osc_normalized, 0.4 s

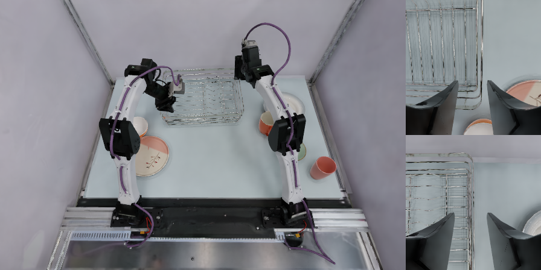R 612 -150 208, 83 5 -55, 4 -100 -2, 45. L 445 171 179, 10 -64 -76, -100 -5 -9, 40. Camera -176 11 955, 52 2 -86, 1 -100 -2

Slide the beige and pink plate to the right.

[-0.224, -0.133, 0.023, 0.036, 0.158, -0.172, 0.14, -0.195, 0.040, -0.004, 0.098, -0.084, 0.131, 0.39]
